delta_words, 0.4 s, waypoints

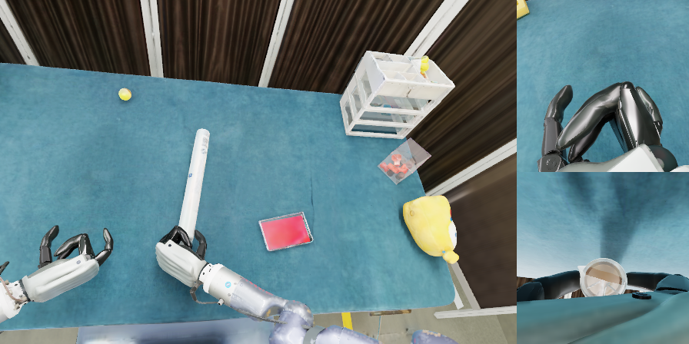R -34 692 206, 11 66 74, -99 13 3, 35, tips -6 96 113, -21 127 137, -23 80 86, -37 79 74, -49 78 59. L -232 632 179, -20 60 78, 97 22 8, 75, tips 29 80 126, 43 143 136, 40 80 83, 47 80 63, 64 78 55. Camera 753, 17 86 47, 98 -19 0

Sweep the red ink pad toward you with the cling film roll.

R left 18 down 42 away 2 tipaway 2 cw 1 tipright 6 close 35t500500500i500500500 L right 0 tipaway 0 close 2t500499501i500500500
